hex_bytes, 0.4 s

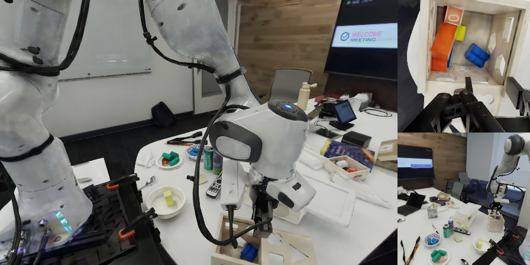R 152 450 358, -1 99 11, 15 -10 98, 46. Camera 628, 0 43 90, 100 1 0

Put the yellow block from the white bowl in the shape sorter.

A529A585484A82D7147B0
